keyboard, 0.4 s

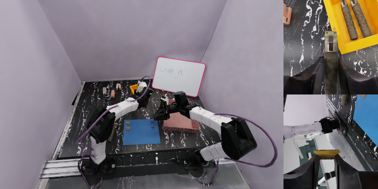R 94 644 359, -95 32 -4, 32 95 1, 25. L -33 698 547, -26 52 81, 96 26 14, 22. Camera 826, 1 76 64, 100 -1 0

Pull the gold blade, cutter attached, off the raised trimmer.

R> a7 f5 s16 i2 q1 j6 x25 L> d7 f5 w46 k1 q5 l6 x22
